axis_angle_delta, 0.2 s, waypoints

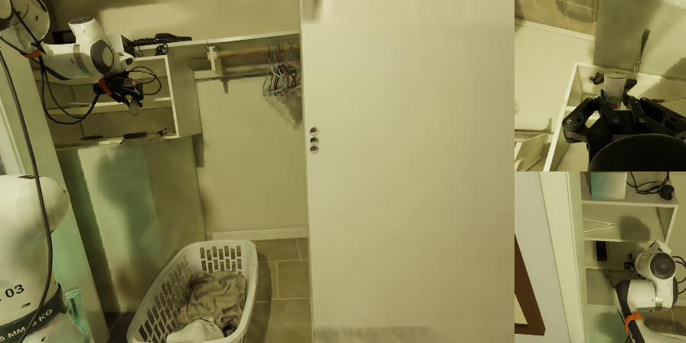R 500 -437 972, 55 -48 -69, 61 79 -7, 41. Camera -593 -81 867, 70 -68 -23, -71 -70 -9

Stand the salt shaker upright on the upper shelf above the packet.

position: -2.3 -0.2 3.1; rotation: -0.39 -0.85 -0.37 13.7; gripper: 0.1
